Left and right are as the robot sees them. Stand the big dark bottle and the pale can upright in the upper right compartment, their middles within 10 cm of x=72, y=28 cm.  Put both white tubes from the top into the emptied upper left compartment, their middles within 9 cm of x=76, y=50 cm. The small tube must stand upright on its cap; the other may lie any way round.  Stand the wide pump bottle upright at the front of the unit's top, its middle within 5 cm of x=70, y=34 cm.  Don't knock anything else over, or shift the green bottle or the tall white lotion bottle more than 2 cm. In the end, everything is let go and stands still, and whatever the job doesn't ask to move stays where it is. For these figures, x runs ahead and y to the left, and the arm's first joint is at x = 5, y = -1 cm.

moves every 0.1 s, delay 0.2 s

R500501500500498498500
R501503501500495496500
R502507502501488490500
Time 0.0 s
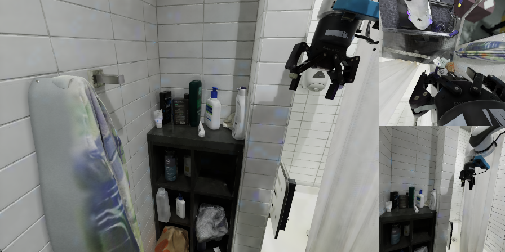C522 R573529361477596484403478505088e598462253

R503511503502482484500
R502514507503474477500
R501515511504469473500
R499514517504465470500
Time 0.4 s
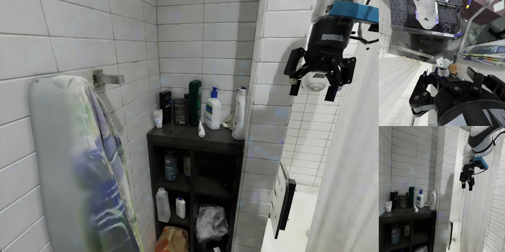C522 R574531360489598483401487494088e598462254

R497513521504463469500
R494510528505462469500
R491508533505462469500
R485504541506461469500
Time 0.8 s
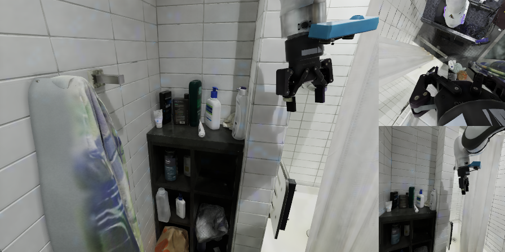C522 R574537363525596489410519461088e596461258

R480501547506461469500
R470501552506461470500
R462501556506462470500
R451503559506461471500
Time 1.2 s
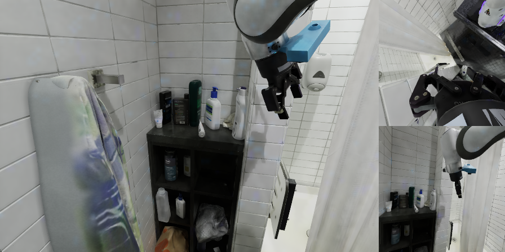C522 R571539374556582511442548434088e592459265

R442506561506461471500
R431512562505461472500
R422517562505462472500
R416528559504463474500
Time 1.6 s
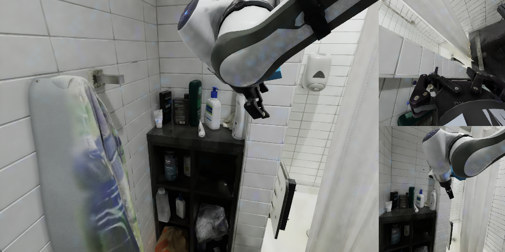C522 R558540390568559543491565425088e587459277

R413538556503464474500
R415549549502466475500
R416556544501468476500
R420564538500471477500
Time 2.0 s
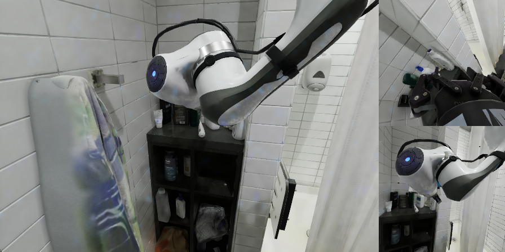C522 R535548406558537573542564435088e580462297

R424569534499472477500
R434576529498474478500
R441581525498475479500
R451585519497477480500
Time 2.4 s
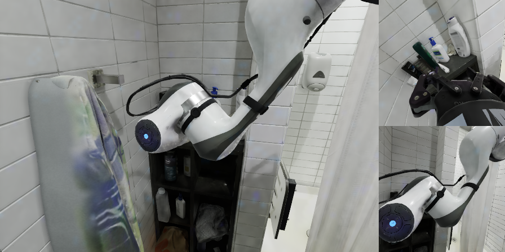C522 R512567416537525590574550456088e572472318

R457588515496478480500
R463591511495479482500
R468593509495479483500
R472593506494480484500
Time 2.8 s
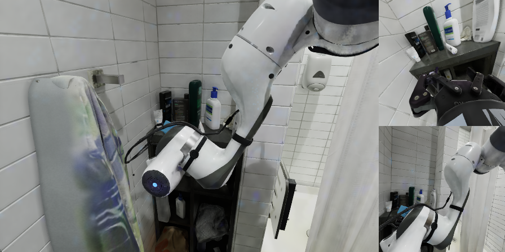C522 R499593419518523596592531475088e563487332

R475594505494481484500
R476593504494481484500
R476593505494481484500
R475578522496484487500
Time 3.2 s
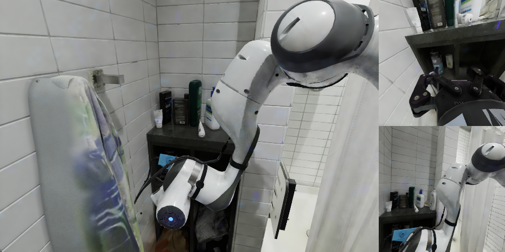C522 R494619419504528596598517491088e557501339

R474563540499487490500
R475538556501492494500
R476520563502496497500
R479508554502497499500
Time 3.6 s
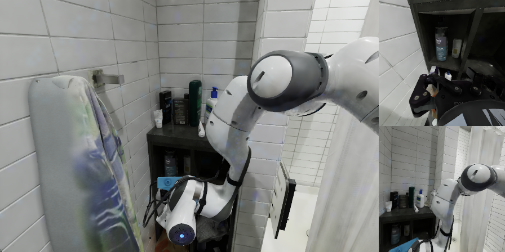C522 R489645424492533594600502508088e552519344

R482504542502498499500
R486503525
R490504514
R492504507
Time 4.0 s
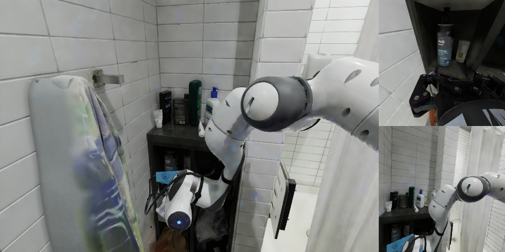C522 R486647438491531594600500510088e552529346

R493503504
R494502503
R495500503
R497500502
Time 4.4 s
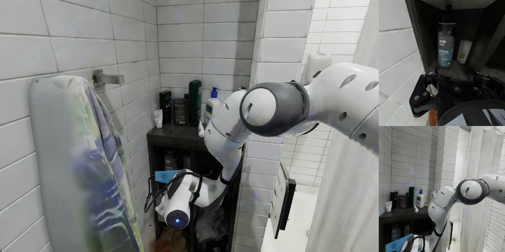C522 R484648440491531594600500510088e552531347

R499500502
R500500501
hold
hold
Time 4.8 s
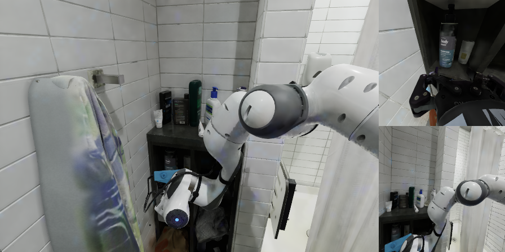C522 R483648441490531594599500511088e551532347

hold
R498499504
R497499509
R493499523
R489499536
R489500544
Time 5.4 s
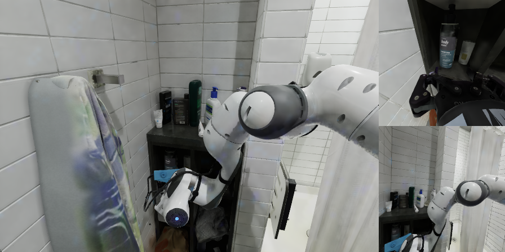C522 R483648442489531594599500511088e551533347

R490502548
R493505546
R496507544
R499508537499503501500
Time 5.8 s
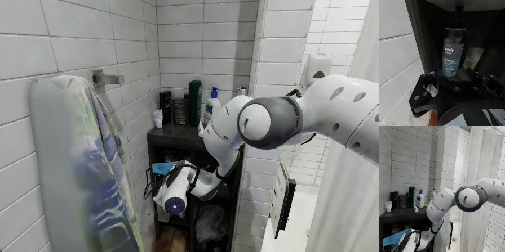C522 R479646453487530594599499514088e552539347

R501508531499503501500
R502507525499503501500
R503506521499503501500
R503505518499503501500
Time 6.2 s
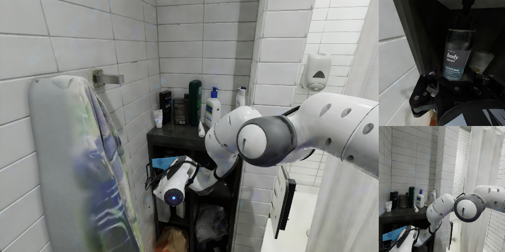C522 R477646462487530594599499514088e553549347

R504504515499503502500
R504503511499504502489
R504503508498504502489
R504503505498504501460
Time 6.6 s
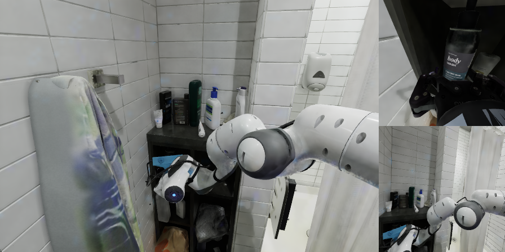C522 R477647467487530595599498515087e553556346

R504503504498503501460
R504503503498503501460
R504503501498503501460
R504504501498503501460
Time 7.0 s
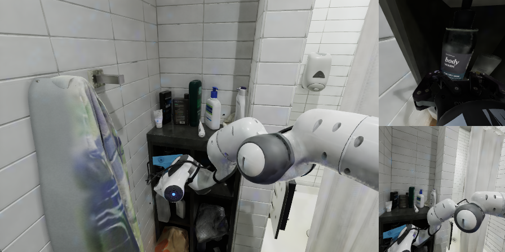C522 R477647469487530595599498514064e553559345

R504504501498502501460
R504503501499501501460
R504504500
R504504500
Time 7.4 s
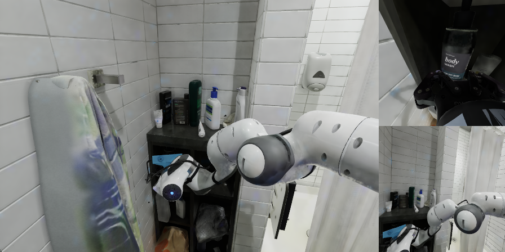C522 R477647469489530595599499512061e553560345

R504504500
R504504500
R504503500
R503497496
R501491492
R503489478
R505488464
R507488450
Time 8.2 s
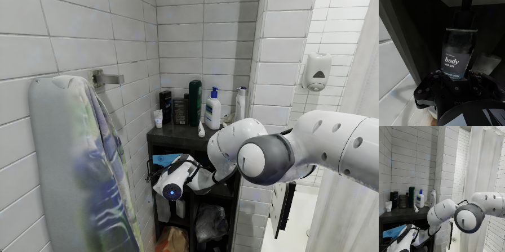C522 R477647469489531595599500511061e553558346

R510489440
R515489434501499499490
R521489431502500499490
R540487428509507498490
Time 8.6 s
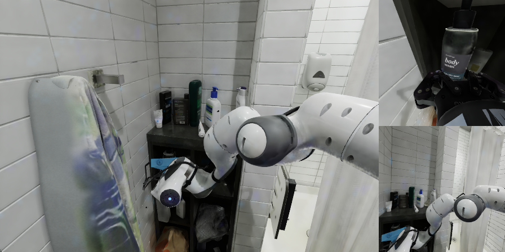C522 R477647459490532594600501510061e552547346

R558485427515514498490
R574482427521521497490
R581478429525524496490
R582469442529524495490
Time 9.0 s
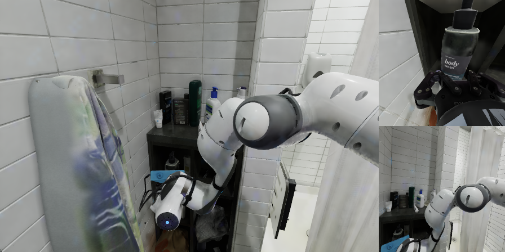C522 R485649440500525597600499500061e547537344

R575460456532523495490
R567459480531520495490
R562461498530518495490
R547465512525512495490
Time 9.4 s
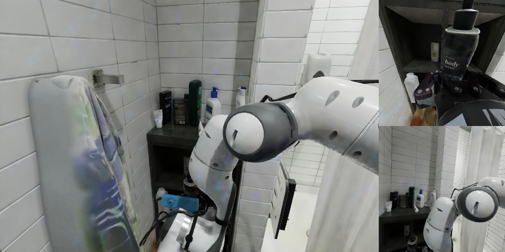C522 R510650420528504596596496472061e541539338

R532468519521509496490
R514470516516504498490
R502470510513502499490
R496470506511500500490
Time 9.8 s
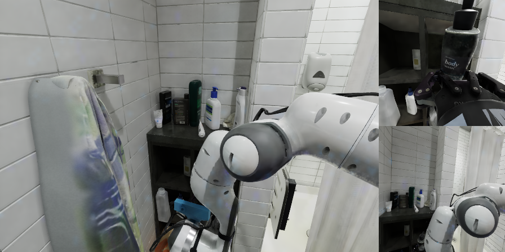C522 R526648420541488591591496459061e540546337

R494469504510500499490
R494469503509499499490
R494469503509499499490
R494474502508499499490
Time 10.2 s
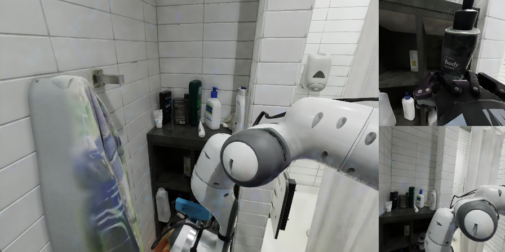C522 R528648421543485589590497456061e540549337

R496481502505499500490
R498488501
R500493501
R502497501
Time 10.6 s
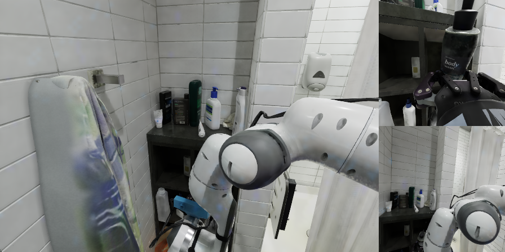C522 R526642422542478588590500456061e539549335

R502499500
R502501499
R502502498
R501501499
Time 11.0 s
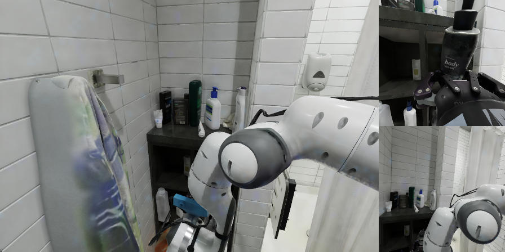C522 R526640422542477588590500456061e539548335

hold
hold
hold
R500502501
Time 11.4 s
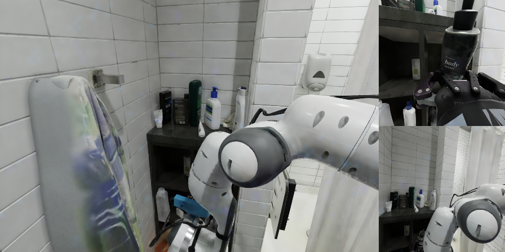C522 R526640422542477588590500457060e539547335

R500502501
R500503501
R502503505
R505503510
R510504522
R515504534499500501490
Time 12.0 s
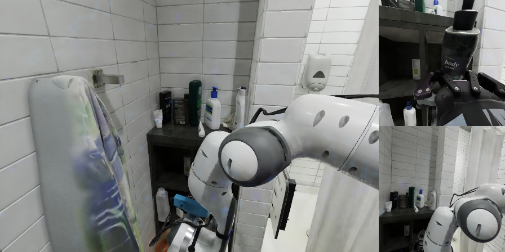C522 R526640422542477588590500457060e539547335

R518505545
R519505552498499501490
R518506553
R516507551498499500490
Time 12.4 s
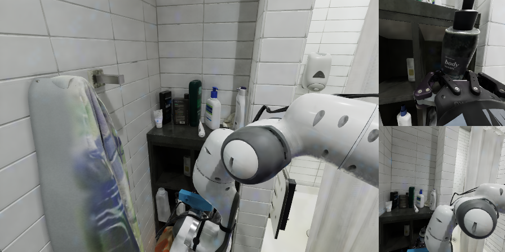C522 R531641428543479588590500456060e541547337

R512509545
R509511540498498499490
R505513534494498501490
R503514530490498502490
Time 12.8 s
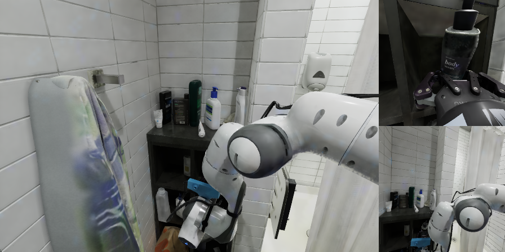C522 R539642444544483588590502455060e546547342

R501512525486498504490
R500506522483498505490
R500505520481498506490
R502506516479498507490
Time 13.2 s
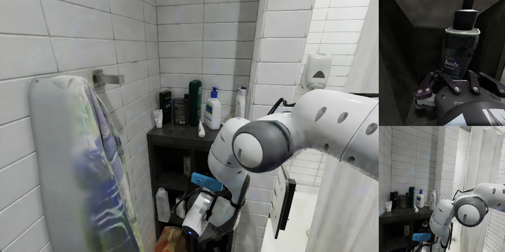C522 R542645452545493589590502456060e550545345

R503507511479498507490
R503507508480498506490
R502508506481498506490
R501508505483498505490
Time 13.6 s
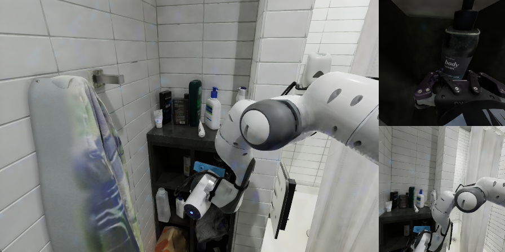C522 R544645458544513589589502455060e555536349

R501507504486498504490
R500506502488498503490
R499505500492499501490
R498505498494499499490
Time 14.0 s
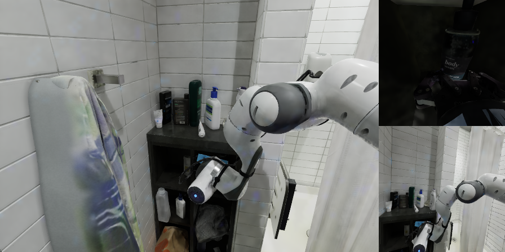C522 R545646461542527587590502456060e560530352

R497504497496499499490
R496504498497499498490
R496504498497499499490
R497504499
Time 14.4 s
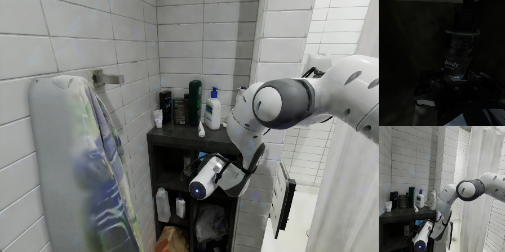C522 R545647461541533585590502456060e562528353

R498504499
R499503500
R500503500
R500503500
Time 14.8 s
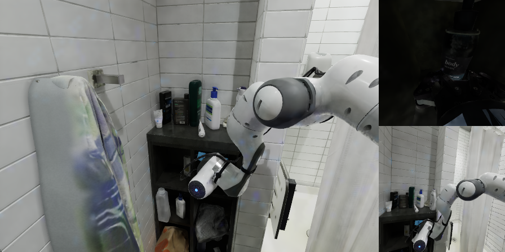C522 R545647461541534585590500457060e562528353

R500503500
R500503500
R500501500500500500522
R500499500500500500522
R500497500500500500522
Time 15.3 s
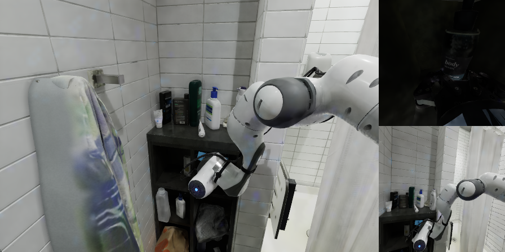C522 R545647461541534585590500457060e562528353

R500495500500500500516
R499495494500500500507
R498495487
R492496471501500499500
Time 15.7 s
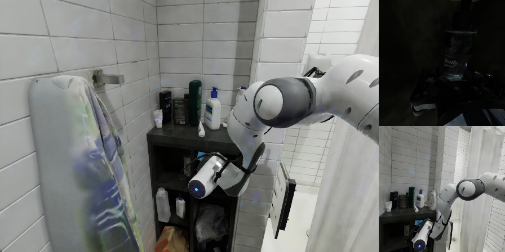C522 R544647461540534585590500457083e562528353

R485495458
R479492445504501498500
R475490438506501498500
R473486435506500498500
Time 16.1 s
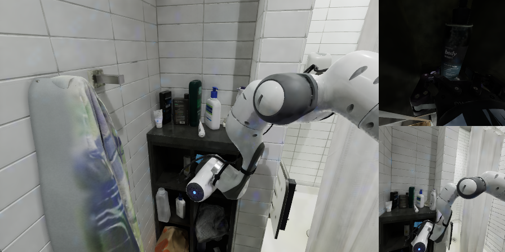C522 R541649453540537584591499458083e561525351

R474483435506499499500
R477461441503495500500
R480440447501490501500
R484418456498486503500
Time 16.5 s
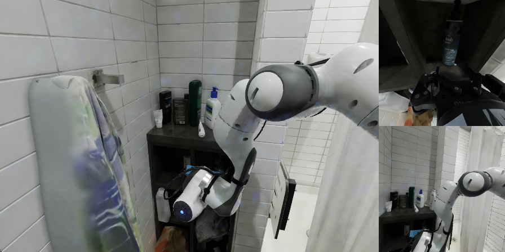C522 R530649434539536585591498459083e554519346

R488403461496484504500
R491396470494482504495
R494393477494481502495
R498393487494481501492
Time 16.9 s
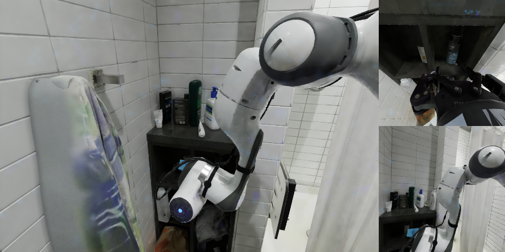C522 R521630421527541587596499471082e556500337

R501394495494482500495
R502397503494483500491
R501399509495484500495
R501424524497487500494
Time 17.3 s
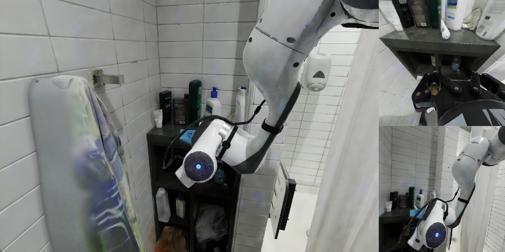C522 R517601418510549587599500489072e569476323

R502450538498491499500
R502479538499496499500
R499499536
R495506527
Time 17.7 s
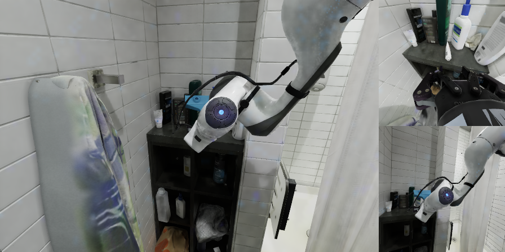C522 R517578424498553585600500502065e579466312

R493508519
R494506515
R495503513
R496501512
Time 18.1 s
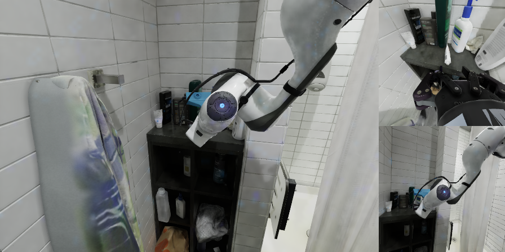C522 R518578428498553584600500503065e580467314

R496500512
R497501511
R497502508
R498502504
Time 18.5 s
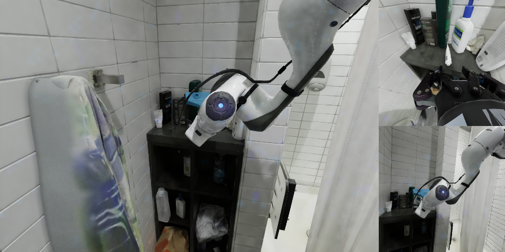C522 R517578430498553585600500503065e579468316

R498500501
R498499499
R499498498
R500498498
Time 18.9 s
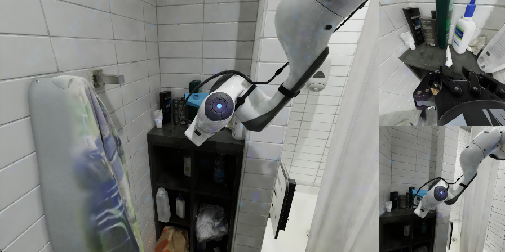C522 R517579432498553585600500503065e579469317

R501498499
R502498499
R502498499
R502498499
R501498499
R501498499
R501498499
R501498499
R501499499
R501499499
R501500498
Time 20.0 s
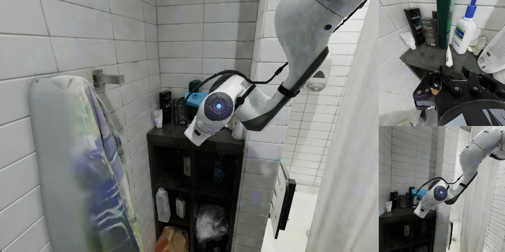C522 R516578432497553585600500503065e578469317

R501500498
R501501498
R501501498
R501503501
R501505505
R500511514
R500518523
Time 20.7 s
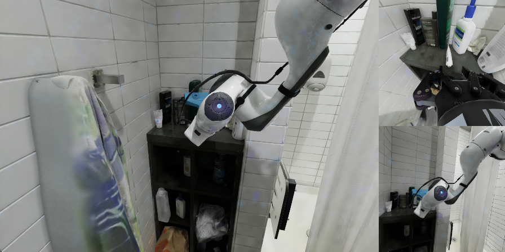C522 R516578432497553585600500503065e578469317

R498524531
R495528538
R493530541
R493529542
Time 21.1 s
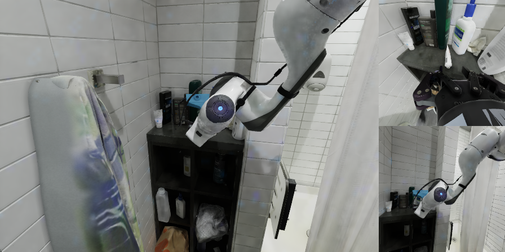C522 R518581435498552585600499503065e578471320

R492525536
R493521530
R493516521
R493512516
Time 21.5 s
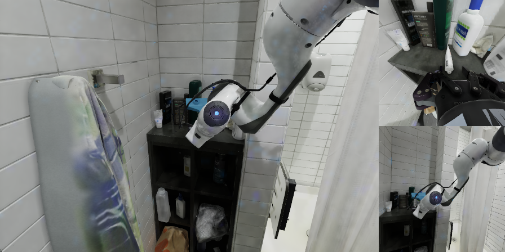C522 R518586444499552585600499502065e576476327

R494510512499499501460
R495508510499499501460
R496508509498499501460
R497508508498499501460
